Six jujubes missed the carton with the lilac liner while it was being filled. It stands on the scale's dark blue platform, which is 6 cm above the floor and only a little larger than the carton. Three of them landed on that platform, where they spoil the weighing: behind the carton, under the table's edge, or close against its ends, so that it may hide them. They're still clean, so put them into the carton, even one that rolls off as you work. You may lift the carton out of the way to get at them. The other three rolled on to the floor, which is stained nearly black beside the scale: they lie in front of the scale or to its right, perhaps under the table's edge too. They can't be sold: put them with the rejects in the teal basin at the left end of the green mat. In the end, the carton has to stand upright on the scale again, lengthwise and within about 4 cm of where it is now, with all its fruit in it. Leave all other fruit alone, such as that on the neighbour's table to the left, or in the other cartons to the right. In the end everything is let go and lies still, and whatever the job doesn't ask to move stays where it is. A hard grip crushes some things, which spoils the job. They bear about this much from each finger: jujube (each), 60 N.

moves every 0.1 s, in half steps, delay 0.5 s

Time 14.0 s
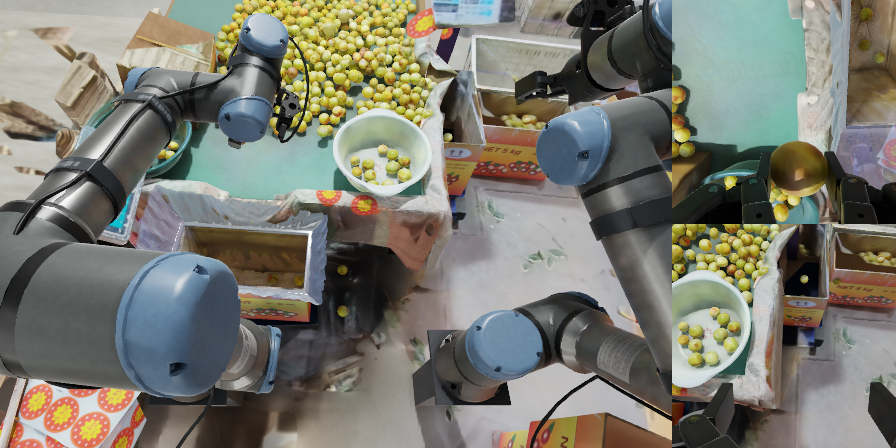C560 R597632388500586551600500500088 L448680409470595513483508402038

L296610567499486460490
L335588540502488470490
L395556520503492482490
L452526507502496492490
L489508501
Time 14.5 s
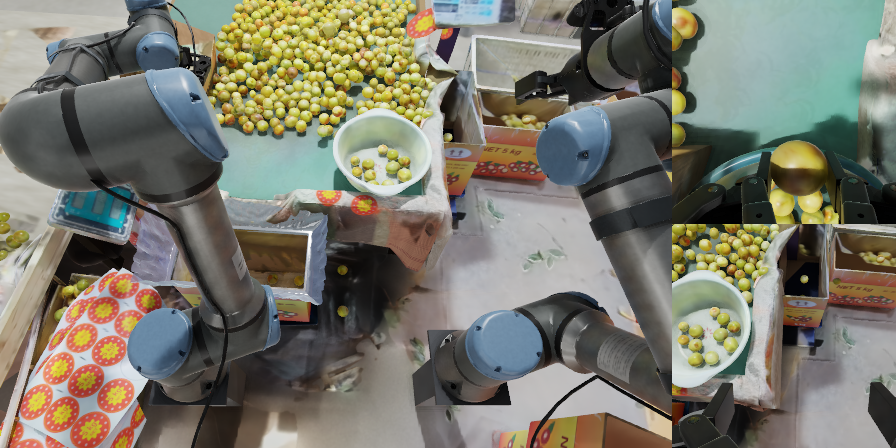C560 R597632388500586551600500500088 L404705443503600493494494400038

hold
hold
hold
L500514500
L501526498
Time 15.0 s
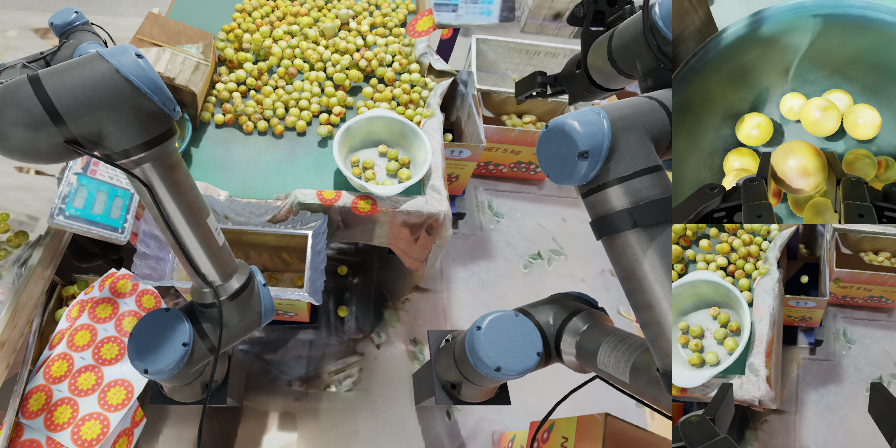C560 R597632388500586551600500500088 L377719451521598495500495400038

L499534498
L499534498
L498534499
L501532498
L501530498
L501522498
L500512500500500500514
